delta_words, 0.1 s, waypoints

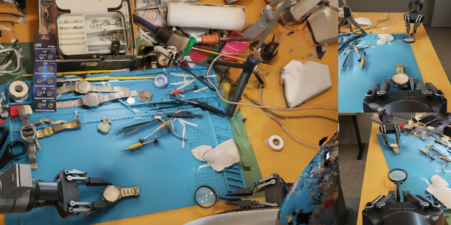R 328 925 289, -85 53 2, 2 -1 100, 15. L 63 933 287, 87 45 18, 21 -1 -98, 41. Camera 947, 18 87 46, 98 -20 0

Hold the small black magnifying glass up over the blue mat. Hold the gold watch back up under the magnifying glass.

R right 1 up 10 near 1 ccw 1 close 15 L right 2 up 15 away 1 tipaway 1 close 41
